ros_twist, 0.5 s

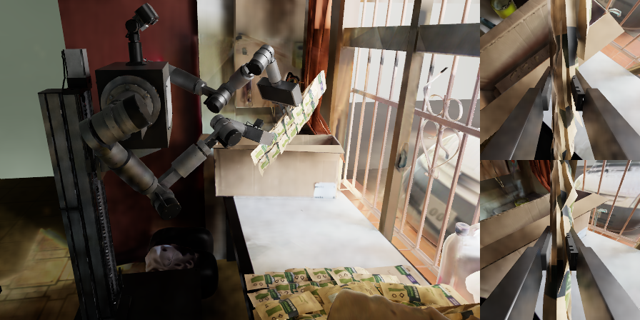R 448 97 343, 67 64 -38, 65 -75 -11, 13. L 538 167 403, 39 41 -83, 65 -76 -7, 17. Camera 167 -1147 717, 13 93 -34, 99 -14 0

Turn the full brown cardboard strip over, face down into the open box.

right_twist: {linear: {x: -0.030, y: 0.053, z: 0.047}, angular: {x: 0.22, y: 0.06, z: 0.21}}
right_gripper: {position: 0.006}
left_twist: {linear: {x: -0.038, y: 0.056, z: 0.056}, angular: {x: 0.23, y: 0.08, z: 0.20}}
left_gripper: {position: 0.002}
